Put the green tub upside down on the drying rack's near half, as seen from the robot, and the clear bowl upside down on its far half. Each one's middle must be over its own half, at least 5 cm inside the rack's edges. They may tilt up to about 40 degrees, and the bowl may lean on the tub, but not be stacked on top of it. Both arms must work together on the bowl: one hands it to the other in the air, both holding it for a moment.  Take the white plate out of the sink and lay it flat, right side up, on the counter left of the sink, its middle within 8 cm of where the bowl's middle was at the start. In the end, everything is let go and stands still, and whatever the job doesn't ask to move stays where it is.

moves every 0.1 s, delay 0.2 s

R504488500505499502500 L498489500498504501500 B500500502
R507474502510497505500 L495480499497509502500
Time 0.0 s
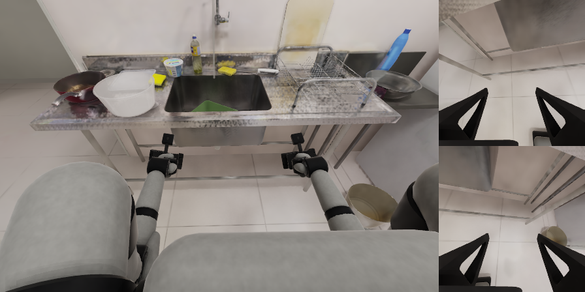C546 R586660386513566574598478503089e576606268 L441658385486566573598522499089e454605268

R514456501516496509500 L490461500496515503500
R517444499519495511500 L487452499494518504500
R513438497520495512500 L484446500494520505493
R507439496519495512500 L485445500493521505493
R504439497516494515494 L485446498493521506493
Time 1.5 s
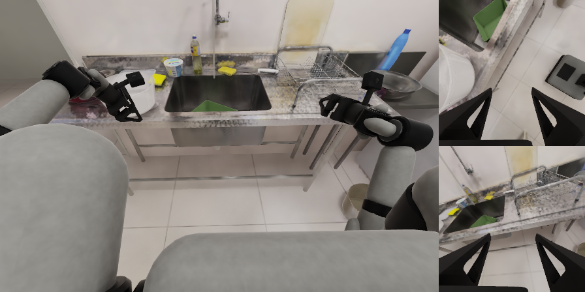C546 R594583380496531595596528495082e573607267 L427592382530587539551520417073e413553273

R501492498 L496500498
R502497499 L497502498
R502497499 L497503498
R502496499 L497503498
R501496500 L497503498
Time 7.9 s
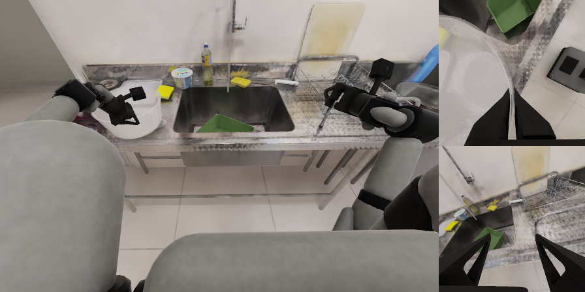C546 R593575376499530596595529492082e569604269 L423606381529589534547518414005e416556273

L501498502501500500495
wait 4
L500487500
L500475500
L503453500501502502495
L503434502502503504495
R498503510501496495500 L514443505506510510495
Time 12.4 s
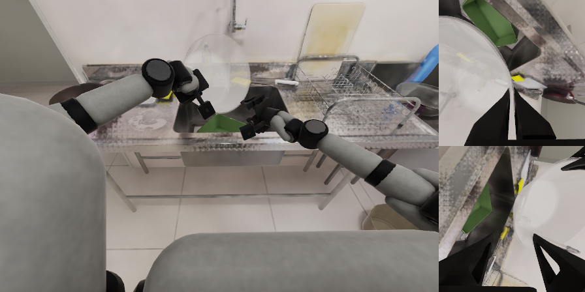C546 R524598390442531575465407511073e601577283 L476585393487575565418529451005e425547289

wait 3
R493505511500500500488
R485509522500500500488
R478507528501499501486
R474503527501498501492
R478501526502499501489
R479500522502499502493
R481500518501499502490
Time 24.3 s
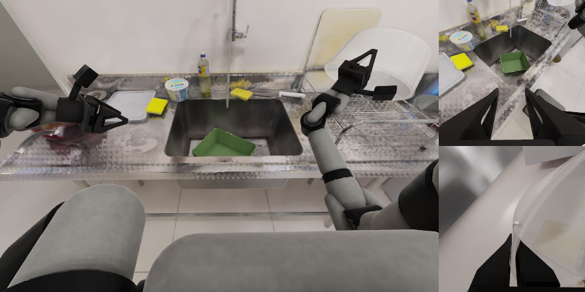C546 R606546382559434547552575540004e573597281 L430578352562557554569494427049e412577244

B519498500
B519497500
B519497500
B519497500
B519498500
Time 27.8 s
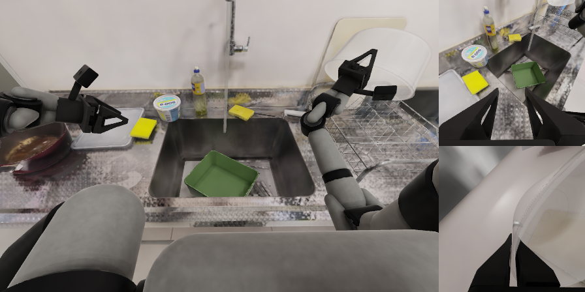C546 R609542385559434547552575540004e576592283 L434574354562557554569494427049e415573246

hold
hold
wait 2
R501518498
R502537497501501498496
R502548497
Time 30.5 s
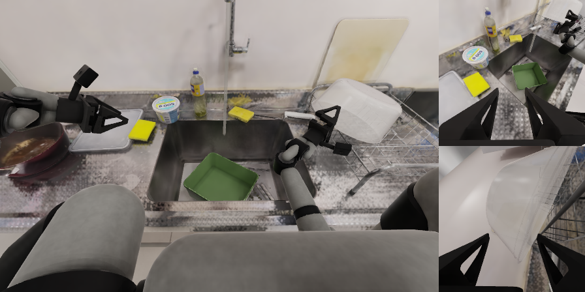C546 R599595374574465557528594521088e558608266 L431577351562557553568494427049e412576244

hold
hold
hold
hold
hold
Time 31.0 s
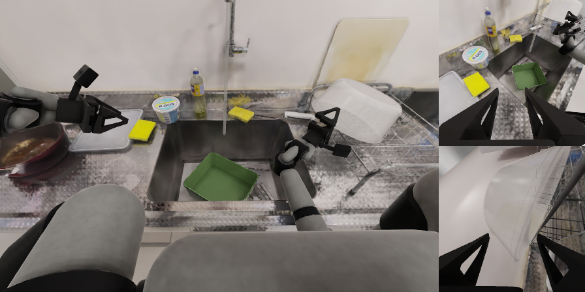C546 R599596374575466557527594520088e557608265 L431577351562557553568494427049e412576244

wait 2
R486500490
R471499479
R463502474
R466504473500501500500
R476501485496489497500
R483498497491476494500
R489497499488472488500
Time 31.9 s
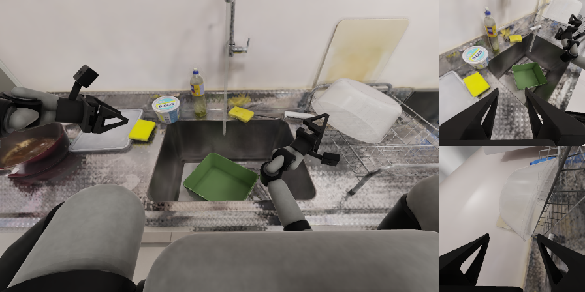C546 R584595364572466560526594521088e556610256 L431577351562557553568494427049e412576244

R485502500487472487500e552491464
R480506501487473486500e546487471
R476509501488475484500
R468515501488475482500
R465517500489476481500
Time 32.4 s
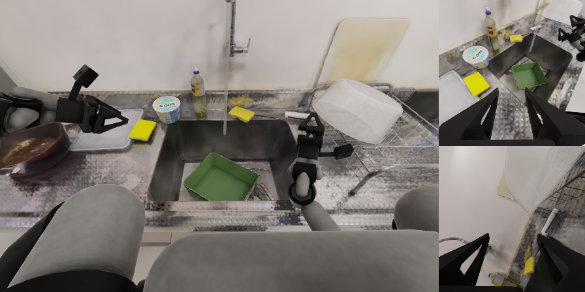C546 R572595365524472593537591517088e580606240 L431577351562557553568494427049e412576244

R460520498491476480482
R458521497492476479482
R458519494493476478463
R461517493494476478474
R464515492495475478482
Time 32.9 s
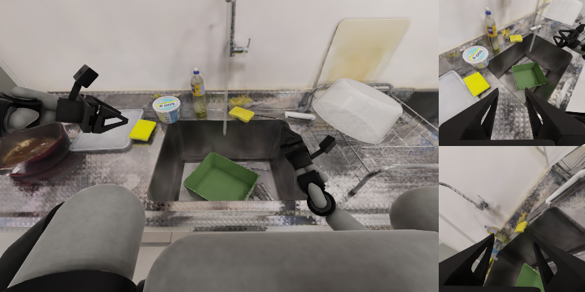C546 R554605363481488597557580521063e596597239 L431577351562557553568494427049e412576244

R466514490496475478500
R469513489497476478500
R469513488496476477500
R467514488496477476500
R466513489497478476500
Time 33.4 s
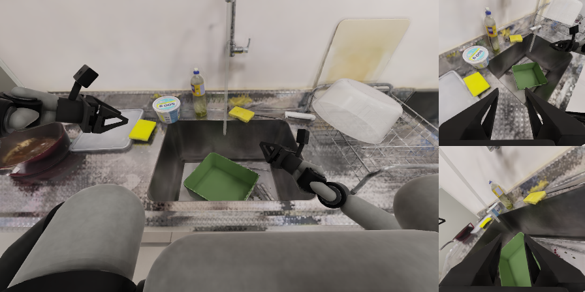C546 R535614357441512580570558543040e607585248 L431577351562557553568494427049e412576244

R459517488496480476500
R454519488495482476500
R453516489497482476500
R457513492499480476500
R464510494500478477500
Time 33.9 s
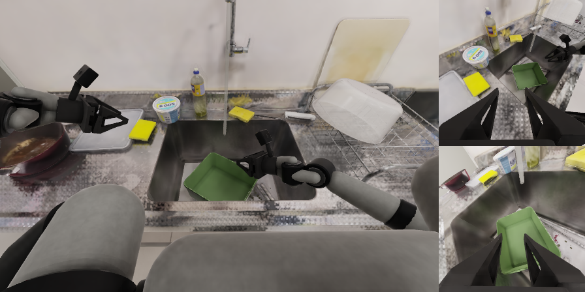C546 R514625348429549550568532566040e604581263 L431577351562557553568494427049e412576244

R469507493501477479500
R472509492499478479500
R472514489496479478500
R469524488493486475500
R466531487491493473500
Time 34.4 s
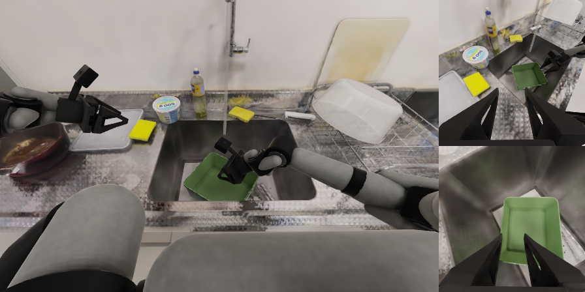C546 R497636340445581519544509589040e587579283 L431577351562557553568494427049e412576244

R469534490493503479500
R475535492496510485500
R486534494497512489500
R490531493497510491500
R493515497498505496500
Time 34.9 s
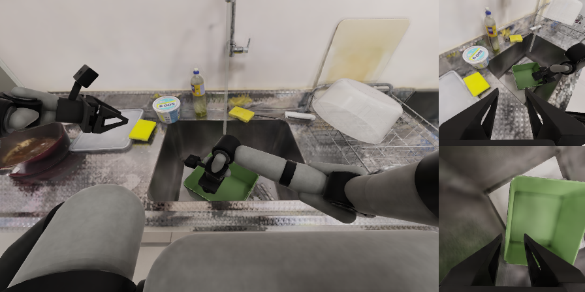C546 R487651337476596512549501587040e563583293 L431577351562557553568494427049e412576244

R495503499e492507495
R500499501e499504496
hold
R498501497
R498500497
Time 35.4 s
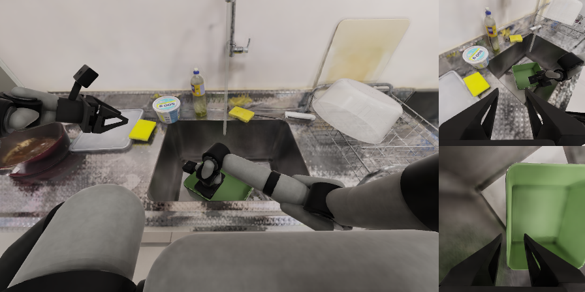C546 R486657336484598512555498584040e555589290 L431577351562557553568494427049e412576244

hold
hold
R502515496497500496500
R505529493494501492500
R506534493494500490500
R502529496495500492500
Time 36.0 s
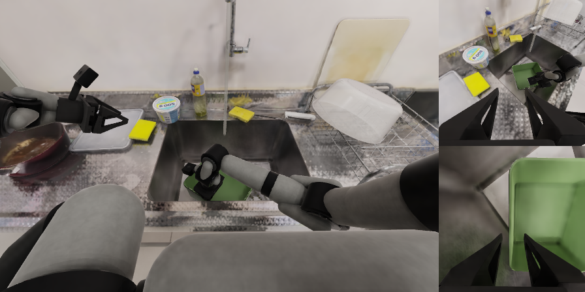C546 R487663334489599506556501583040e551588290 L431577351562557553568494427049e412576244

R498524499496499494495
R498520503498499495495
R498509503500499497462
R498501502501500499465
R499498503501500499480
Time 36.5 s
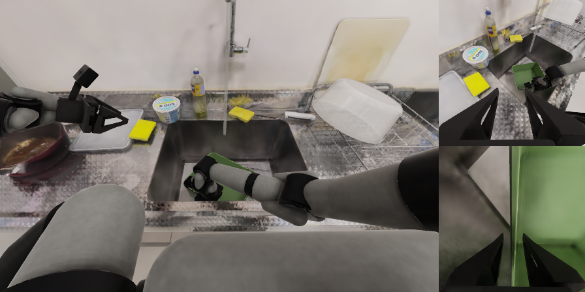C546 R488676331500600498556502583020e541585293 L431577351562557553568494427049e412576244

R499499501500500500495
hold
hold
hold
hold
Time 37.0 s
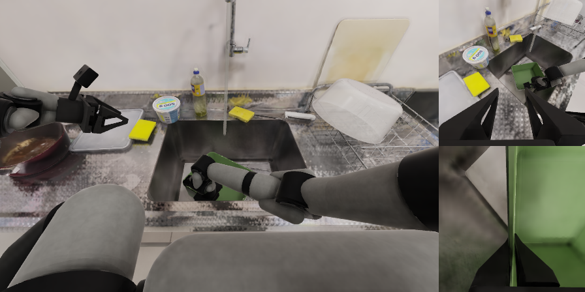C546 R487675333501600501555499583004e540583293 L431577351562557553568494427049e412576244

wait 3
R500488507
R500475514
R500465513500493500496
R502461513502485499496
R505459510504478498497
R508457512505475497497
R508457514505473497497e512442522
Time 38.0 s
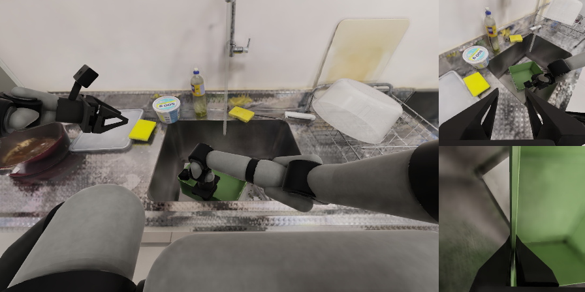C546 R485663334497600496543505590003e543576298 L431577351562557553568494427049e412576244

R507456517505473498497e509438519
R505445507503485511497
R503436495500496524497
R506438488496502527497
R510443489496503524497
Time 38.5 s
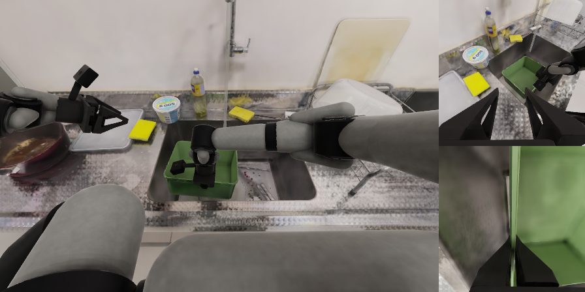C546 R483639332485599492505509599003e555555305 L431577351562557553568494427049e412576244

R499441490497504524497
R490440487497505524497
R486441490493508522497
R485442493490510520497e515520490
R488439497484510517497e506519495
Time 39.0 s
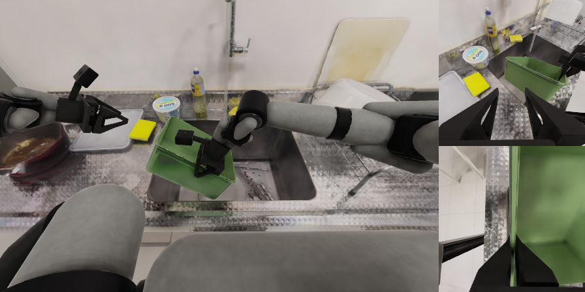C546 R479604323439577483504525597003e583553300 L431577351562557553568494427049e412576244

R491439497481508515497
R503440500479507513497
R512440500478507513497
R531451496480505512497
R546461496484504511497
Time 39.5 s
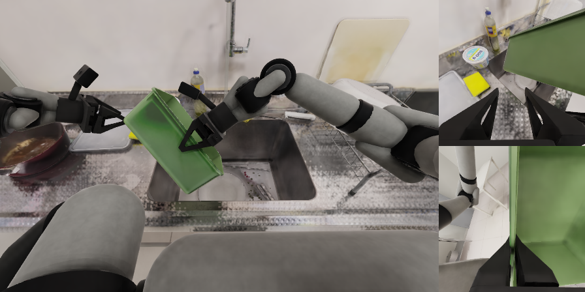C546 R477570318416544467501562579003e589557295 L431577351562557553568494427049e412576244

R555469494487502511497e539499469
R556472491490500510497e537499467
R558477492493500511497
R559480492495500511497
R561484496497502512497
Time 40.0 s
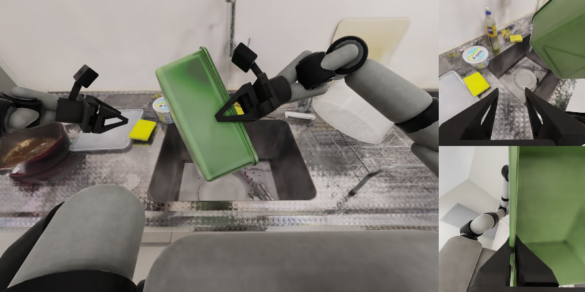C546 R500551316409517462488576564003e604556284 L431577351562557553568494427049e412576244

R561486497499503512497
R560488501501505513497
R559490505502507514497
R559491510504511515497
R561492515504514515497
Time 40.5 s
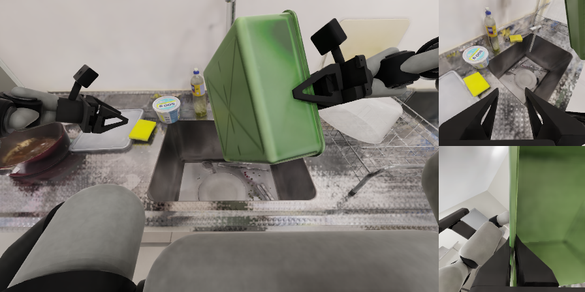C546 R534537314407490466468568566003e615562263 L431577351562557553568494427049e412576244

R562492514506517517497
R562493514507520517497
R563494508507523518497
R564497504506525517497
R565501496505526517497
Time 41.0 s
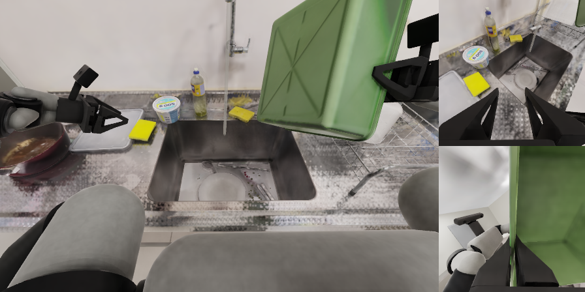C546 R563532320406468488472552581003e611577251 L431577351562557553568494427049e412576244

R564505491504526517497
R562511484502524516497
R560516480499522515497
R558521478497519516497
R556525478496516517497
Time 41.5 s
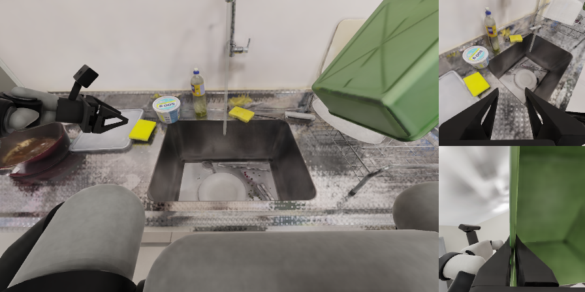C546 R598534313424440524498539592003e598594238 L431577351562557553568494427049e412576244

R556531483497513520497
R557532486498512522497
R557533495498510525497
R556532503498508527497
R554530513499506528497
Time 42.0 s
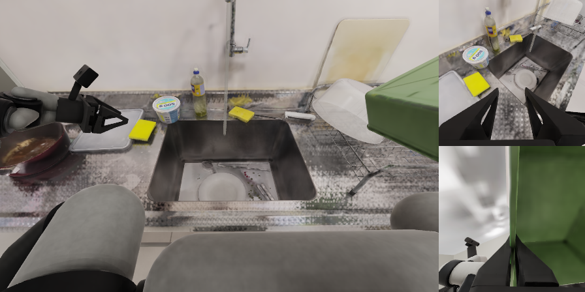C546 R625546304454420540505542590003e589600232 L431577351562557553568494427049e412576244

R552525517500505527497
R536517516500503519497
R522510512500502512497
R509502508500500505497
R502499507e499499513
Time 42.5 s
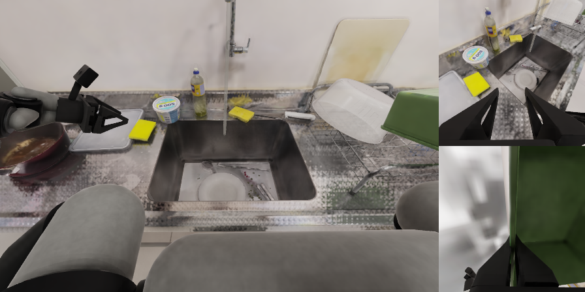C546 R649560308496410543496543590003e586603241 L431577351562557553568494427049e412576244

R498499506e498500510
R498498505
R499500504
R499500504
R499500503
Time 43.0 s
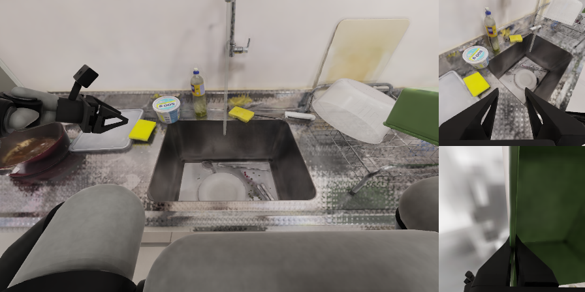C546 R651561309499410543495543590003e586603244 L431577351562557553568494427049e412576244

R499499502
hold
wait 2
R498508508499498500497
R497516515497495500497
R496520518497493500508
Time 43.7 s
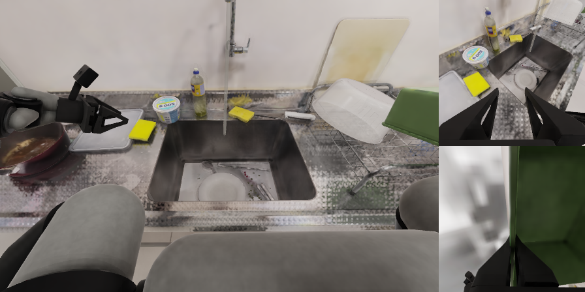C546 R651561310498410543494543590003e586602245 L431577351562557553568494427049e412576244

R496517515497494499500
R498517508498496499514
R498518502
R500519498
R500520497498500500494
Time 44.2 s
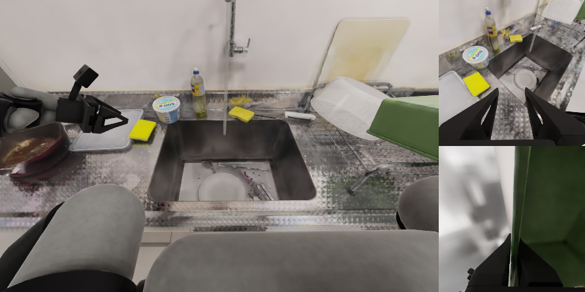C546 R649568315494411545487545588011e591600245 L431577351562557553568494427049e412576244

R500521497497500500504
R500523497497500500505
R500527497497500500515
R499526497497500500511
R500527493494502500518
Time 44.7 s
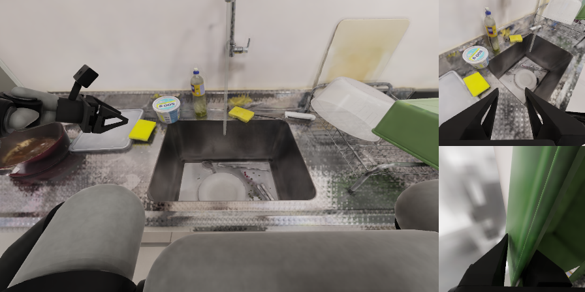C546 R650578313494411546487546588023e593599241 L431577351562557553568494427049e412576244

R501529489491504500513
R501534484488506500520
R502535482487508499514
R500524489492505500508e495502483
R498511496497501500500e500499490
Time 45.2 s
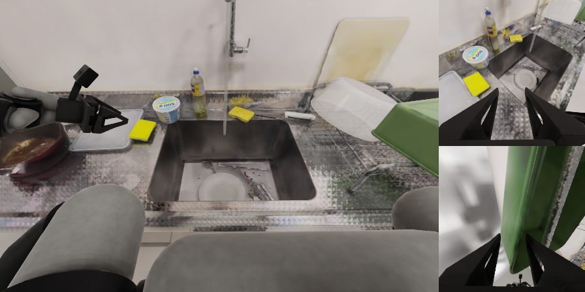C546 R651589308496417556493556583049e592600237 L431577351562557553568494427049e412576244

R497503501
R498500502
R498502501
R498502501
R498502501
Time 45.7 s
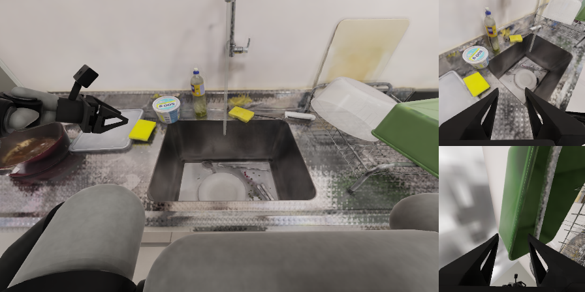C546 R651594306498420560495560580053e591600232 L431577351562557553568494427049e412576244

hold
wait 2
R503504483497503500500
R505508466494506500500
R508512454492508501496
R507516454491508502500
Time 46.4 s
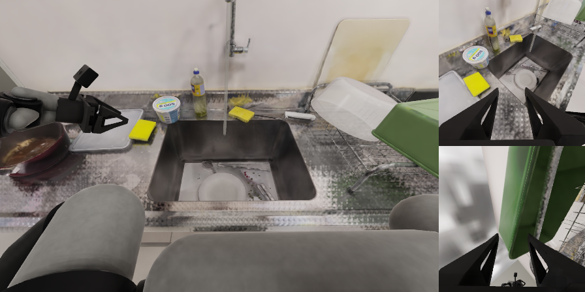C546 R651593304497421562497562579053e589601230 L431577351562557553568494427049e412576244

R475509481490500500488
R444501507489493498491
R428500519489487499495
R431497516489486500500
R433494513490485498500e466507494
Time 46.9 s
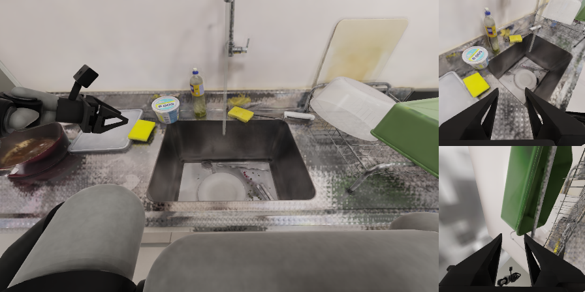C546 R634597297492435575496576565040e575604218 L431577351562557553568494427049e412576244

R432493513492484497500e471505495
R431495513494483495500
R429498512495482495500
R429502514494482493500
R430504514495482492500
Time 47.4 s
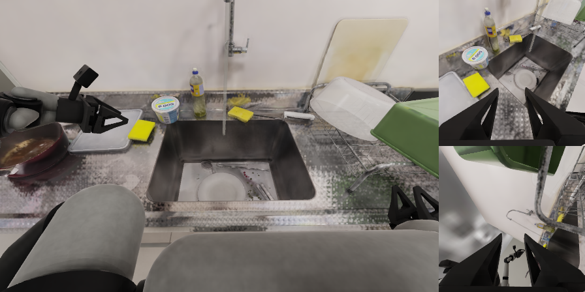C546 R601593304466445577486583553040e563607214 L431577351562557553568494427049e412576244

R430507518496482491500e504498493
R431509520496482489500e511499498
R434513525497482486500
R437513530499483485500
R439511535501484482500
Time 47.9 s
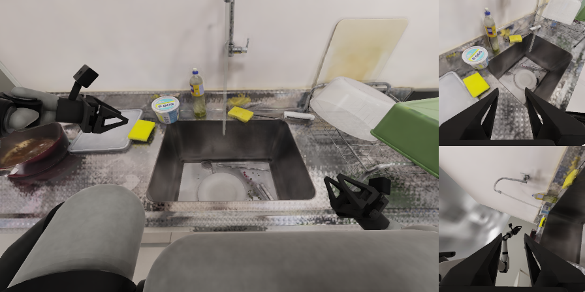C546 R564596313435459564484590541040e563607213 L431577351562557553568494427049e412576244

R441510537502485480500
R446514540503486476500e535499546
R450516542504486472500e539494555
R463525540503488468500
R473528538503491467500
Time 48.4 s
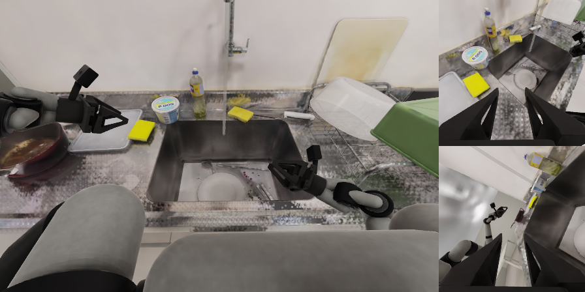C546 R529605332408490538507591541040e575608233 L431577351562557553568494427049e412576244

R491540531500495467500
R502549524497498467500
R518561515492502470500
R525566507489503475500
R533571503485506479500
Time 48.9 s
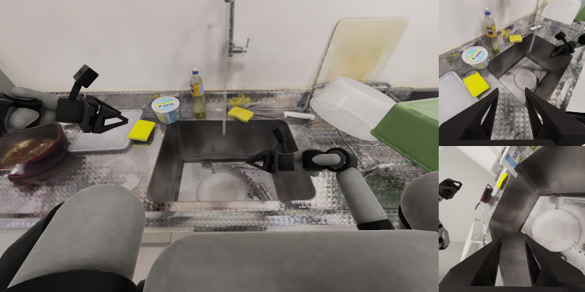C546 R523624345412538529547577544040e584604253 L431577351562557553568494427049e412576244

R532570500483508482500
R526564501481510484494
R517559499479510485494e480501525
R506538500485507489500e483499523
R500519502490504493500
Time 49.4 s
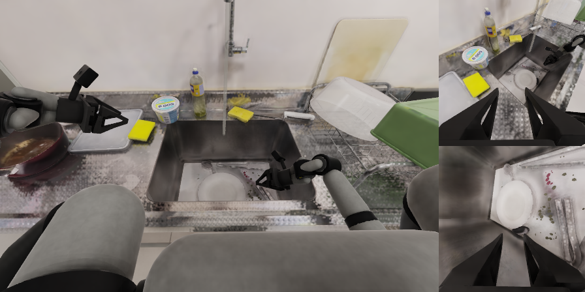C546 R538660345436574521577563515036e582603260 L431577351562557553568494427049e412576244

R498505504496502497500
R497500502
hold
hold
hold
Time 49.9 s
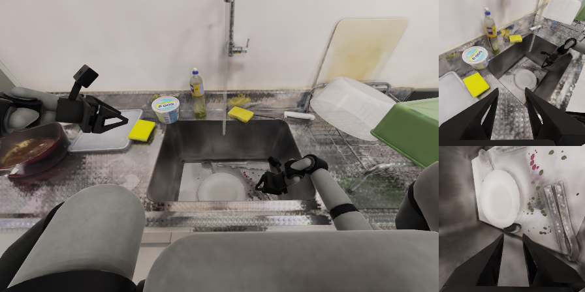C546 R539668345443581515582557503034e577603266 L431577351562557553568494427049e412576244

hold
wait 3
B505502499
B509504498
B513507498
B516508498
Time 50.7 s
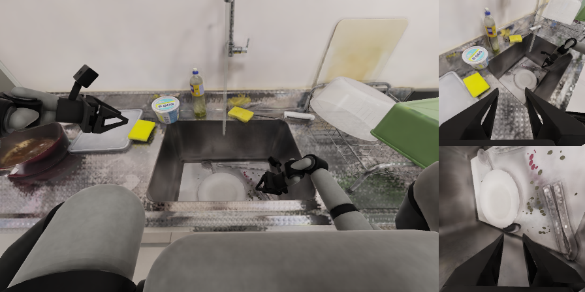C546 R539668345444582515583556503034e576603267 L431577352562557553568494427049e412576245

B517509498
B517509498
B517509498
B517509498
B517509498
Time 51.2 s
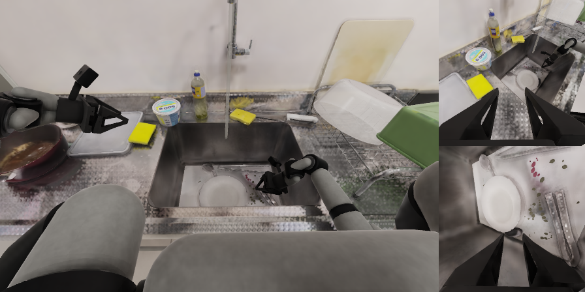C546 R538668346444582515583556503034e576602267 L430577353563557553568494427049e411575245

B512506498
B508504499
hold
hold
hold
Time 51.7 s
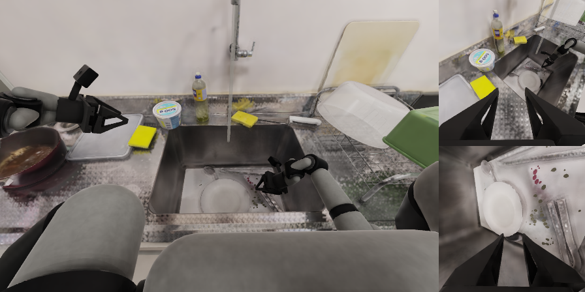C546 R540667347444582514583556504034e579601269 L432576353562557554569494428049e415574245

hold
R495519501
R490537503
R486547500
R485544503
R485534505
R483524508
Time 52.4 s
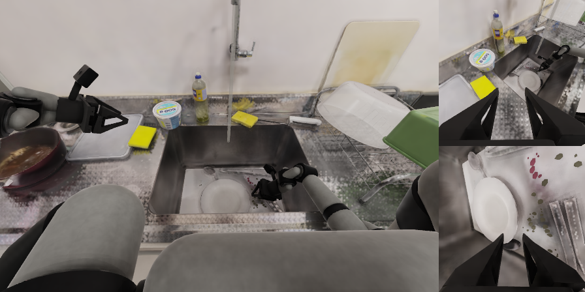C546 R535684347445582515583556501034e573602272 L430578354563557553568494427049e410577247

R484516507
R485512505
R488508503
R491507502
R495503502500499500465
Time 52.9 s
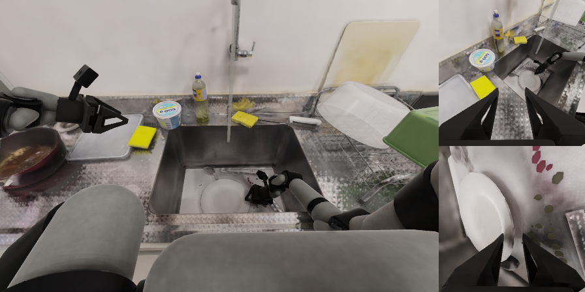C546 R529696349445582515583556501034e566599281 L430578354563557553568494427049e410577247

R497500501500499500465
R502502500500500498480
R505506495499500498483
R506506495499500498484
R506506495499500498484
